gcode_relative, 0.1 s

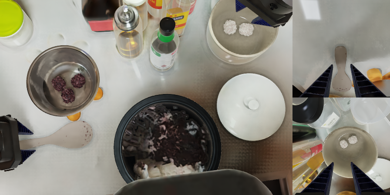R 468 -266 161, 22 6 -97, -65 -74 -19, 42. L 259 283 18, 2 -26 -97, 100 6 0, 42. Camera 159 4 956, 18 -2 -98, -13 -99 0

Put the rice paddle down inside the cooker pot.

T1 G91 G1 X-22.6 Y-1.5 Z0.4 A-0.8 B-2.1 C9.8 S43.3
T2 G91 G1 X-0.4 Y0.5 Z-0.3 A0.0 B0.0 C0.0 S0.0
